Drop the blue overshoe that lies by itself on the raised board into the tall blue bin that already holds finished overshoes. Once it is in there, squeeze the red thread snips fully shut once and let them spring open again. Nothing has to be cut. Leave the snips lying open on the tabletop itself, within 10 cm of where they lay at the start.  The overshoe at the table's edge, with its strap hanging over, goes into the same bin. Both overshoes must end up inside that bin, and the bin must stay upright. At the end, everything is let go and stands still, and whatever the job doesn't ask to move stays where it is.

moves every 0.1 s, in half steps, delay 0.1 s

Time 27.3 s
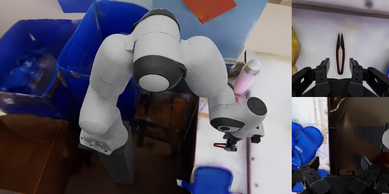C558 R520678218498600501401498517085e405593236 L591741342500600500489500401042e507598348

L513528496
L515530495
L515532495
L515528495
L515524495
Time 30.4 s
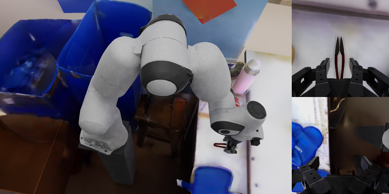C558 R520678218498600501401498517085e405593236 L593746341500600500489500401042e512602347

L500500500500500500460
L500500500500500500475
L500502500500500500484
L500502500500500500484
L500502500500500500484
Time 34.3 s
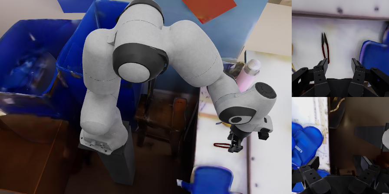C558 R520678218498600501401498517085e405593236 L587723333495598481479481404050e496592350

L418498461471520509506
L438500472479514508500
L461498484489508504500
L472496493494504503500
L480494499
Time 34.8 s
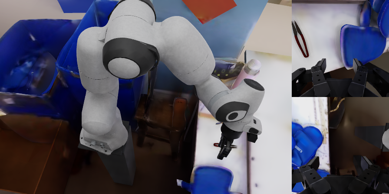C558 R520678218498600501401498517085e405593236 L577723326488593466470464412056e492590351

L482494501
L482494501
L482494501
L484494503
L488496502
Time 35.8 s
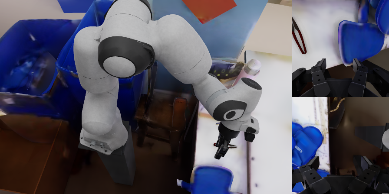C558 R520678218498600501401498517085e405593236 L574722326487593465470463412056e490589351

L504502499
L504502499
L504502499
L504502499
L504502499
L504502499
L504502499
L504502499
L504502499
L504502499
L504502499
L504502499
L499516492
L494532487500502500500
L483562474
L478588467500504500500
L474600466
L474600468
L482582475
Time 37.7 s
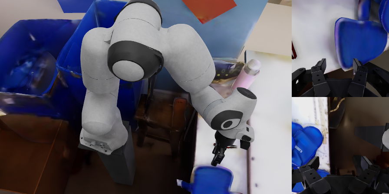C558 R520678218498600501401498517085e405593236 L571732320486592463469461413056e496592350

L487562482
L494536491
L499516496
L502506500
hold
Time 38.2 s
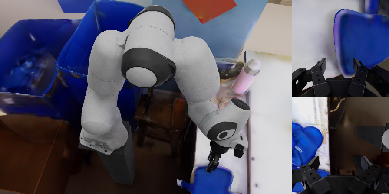C558 R520678218498600501401498517085e405593236 L569742318485592464469461413056e503595348

L504500499503500495460
L500502498503500495460
L498502498502500498460
L494502503502500500460
L493502507502500500475
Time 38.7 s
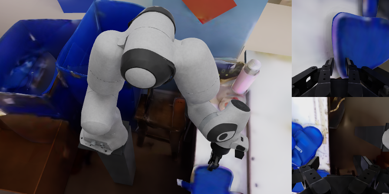C558 R520678218498600501401498517085e405593236 L570742316487592464468462413019e503595348

L493502507502500502486
L491502506502500502489
L490502504502502502490
L490502504500500502490
L490502504
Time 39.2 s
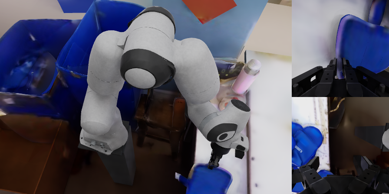C558 R520678218498600501401498517085e405593236 L570742317487593465468462413010e502595348

L490502504
L492502503
L492502503
L492502503
L492502503
L492502503
L492502503
L492502503
L492502503
L492502503
L492502503
L492502503
L494494513
L496484525
L498462551
L503440575
L505404590504500499490
L510374594506496499490
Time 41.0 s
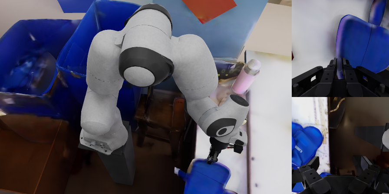C558 R520678218498600501401498517085e405593236 L570740324486593466469463412010e499594349

L507340578512488498490
L502318562516480497490
L496304547520476497490
L493300540524474496490
L491310540524474498490
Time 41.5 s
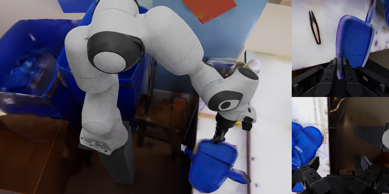C558 R520678218498600501401498517085e405593236 L572717336490595471474469408010e483587353

L491324542524474498490
L497350541520476499490
L502372538520480499490
L505404530516484501490
L506428523514486502490
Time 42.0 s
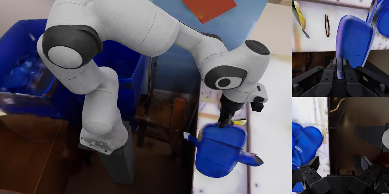C558 R520678218498600501401498517085e405593236 L570687341496598481486481403010e460584353

L505454519511490502490
L505468517509492503490
L503476516509494503490
L503476516509494503490
L504476513509494503490
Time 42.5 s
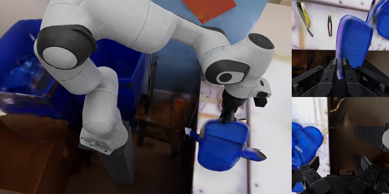C558 R520678218498600501401498517085e405593236 L571682342496599483489483402010e458584353

L504476513509494503490
L504478511506496501490
L503482508
L501490504
hold
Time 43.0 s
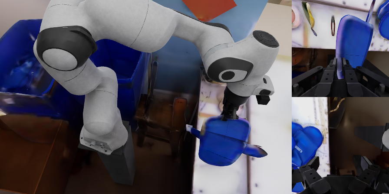C558 R520678218498600501401498517085e405593236 L571679344496599487491486401010e458584352

hold
hold
hold
hold
hold
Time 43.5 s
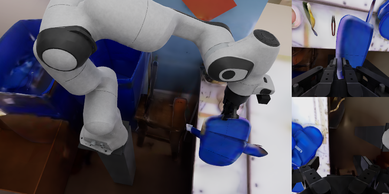C558 R520678218498600501401498517085e405593236 L571679344496599487491486401010e457584352

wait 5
L490498512500496500490
L482492523502492500490
L459482558506480499490
L438474590508470499490
L412462625510460498490
L391454646510452498490
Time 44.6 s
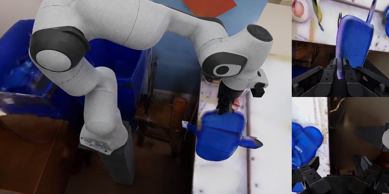C558 R520678218498600501401498517085e405593236 L568678350496599489498489401010e454585352

L374452655510446498490
L366452653510442498490
L360458643508438501490
L359464636504436501490
L353470628500434502490
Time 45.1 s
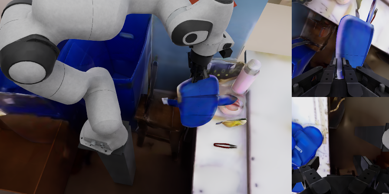C558 R520678218498600501401498517085e405593236 L546670379497600496532497405010e433590346

L351474625498432502490
L345478617495430505490
L342480612493428505490
L337484605493428505490
L337486601492428503490
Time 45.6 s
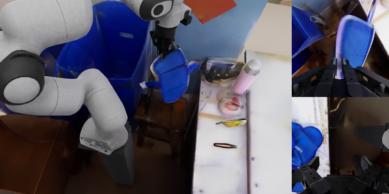C558 R520678218498600501401498517085e405593236 L513664406495600494573500431010e423597333

L331486594494430503490
L331484590496430503490
L325484582498432502490
L323484579500434500490
L320488573502436500490
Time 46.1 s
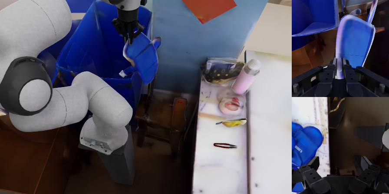C558 R520678218498600501401498517085e405593236 L479663423495599491595502470010e425600323

L317490568504438499490
L314494566506438499490
L315496570508440499490
L314500578510442500490
L314502586508444501490
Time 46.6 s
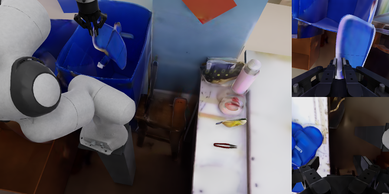C558 R520678218498600501401498517085e405593236 L446663431499600493600501506010e429601317

L311506593507448503490
L306508598505452505490
L302510602503458508490
L299512605502462510490
L297512607502468512490
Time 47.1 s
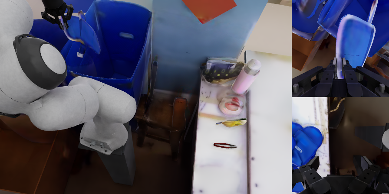C558 R520678218498600501401498517085e405593236 L409664444503600502591497541010e432595326

L300512613502474510490
L305512618502478510490
L331508604498484511490
L350498594497488521490
L340504596497490531490
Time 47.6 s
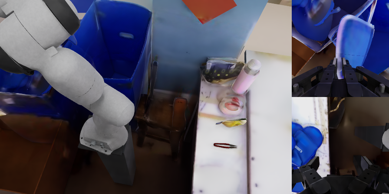C558 R520678218498600501401498517085e405593236 L378671458509599508582488555010e438589355

L323520605496490537490e604580803
L315572604494490534490e535616776
L314620598492492524490e470638742
L332656587495494519490
L360666583499498516490
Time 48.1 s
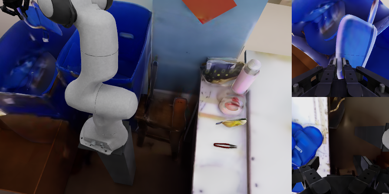C558 R520678218498600501401498517085e405593236 L352678473497599510578496563010e452597396

L398660578502502514490
L425654574504504513490
L446632562504506511490
L456616552506506509490
L463584543506506509490
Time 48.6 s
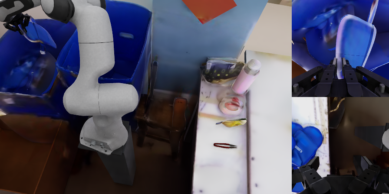C558 R520678218498600501401498517085e405593236 L338708481492599509576500565010e442616415

L468560536505506507490
L470534529505506507532
L476516526505506505532
L478508524505506505532
L479506522505506505521
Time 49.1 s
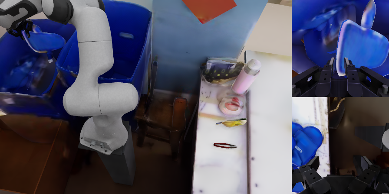C558 R520678218498600501401498517085e405593236 L336717484490599510576501565026e440621418

L483510521503506506510
L485512519503506506500
L485512517503506504500
L488512510
L489508506
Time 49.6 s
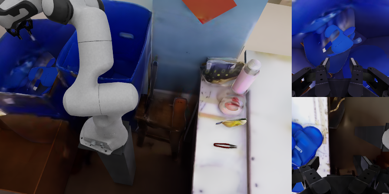C558 R520678218498600501401498517085e405593236 L334717486489599512577501564042e439623419

L494504503
hold
L502496500
L504494499
L504496497
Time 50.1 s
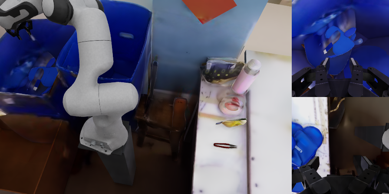C558 R520678218498600501401498517085e405593236 L333719487488599512578502563042e439625420

L504496497
L504496497
L504496497
L504496497
L504496497
L504496497
L506498497
L506498497
L506500497
L506502497
L506502497
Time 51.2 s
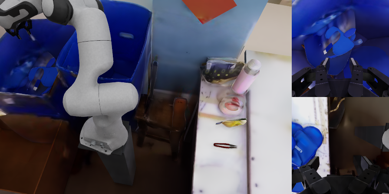C558 R520678218498600501401498517085e405593236 L333718487488599512578501563042e439624420

L506502497
L504502499
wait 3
L505486495
L510472488
L524436474
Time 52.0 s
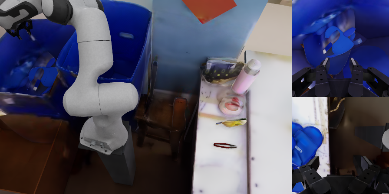C558 R520678218498600501401498517085e405593236 L333718487489599513577500563042e439623419

L536404459
L549374443
L560358433
L560368435
L555388440
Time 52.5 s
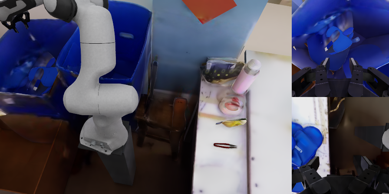C558 R520678218498600501401498517085e405593236 L339699481488598514579501562042e446612412

L543422452496494499500
L530448462494494499500
L518472475494494501500
L507488483492494501500
L500494488492494503500
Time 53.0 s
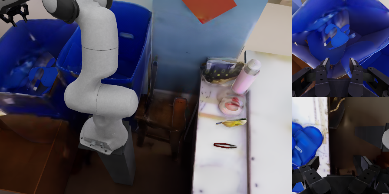C558 R520678218498600501401498517085e405593236 L346686475490598516579498561042e451601402

L496494489492494503500
L494492491492494503500
L494492491492494503500
L495492493494494503500
L495492497496496503500
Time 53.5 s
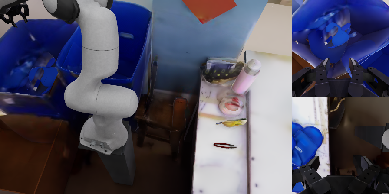C558 R520678218498600501401498517085e405593236 L346686474489598514578500562042e452601402

L496496499
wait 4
L496500503
L496500503
L496500503
L496502503
L496502501
hold
